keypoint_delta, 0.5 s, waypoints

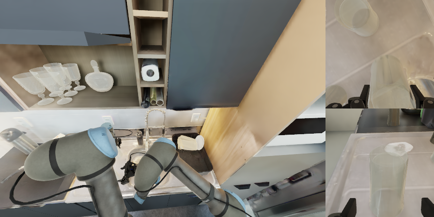R -323 973 341, -87 50 -4, -5 0 100, 87. L -386 894 510, 0 100 0, 43 0 90, 57. Camera 1042, 2 62 78, 100 -3 0

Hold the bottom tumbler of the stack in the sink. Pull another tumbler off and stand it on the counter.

R499500500500500494500501503 L507542534485500464519500536
